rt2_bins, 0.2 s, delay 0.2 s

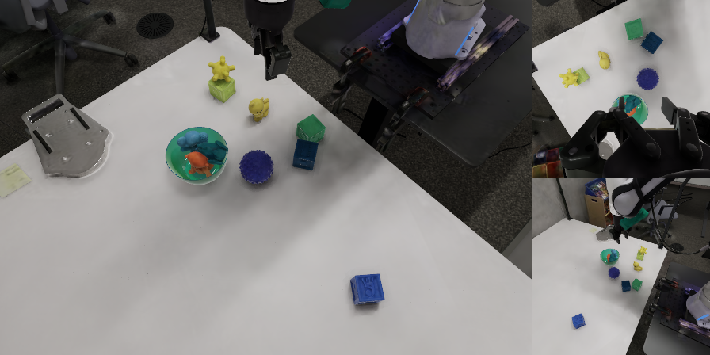R 487 -111 345, -2 -10 -99, 39 92 -10, 57. Camera 805 234 826, -30 -33 -90, -73 69 -1

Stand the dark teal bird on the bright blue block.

0 138 121 115 131 133 116 88
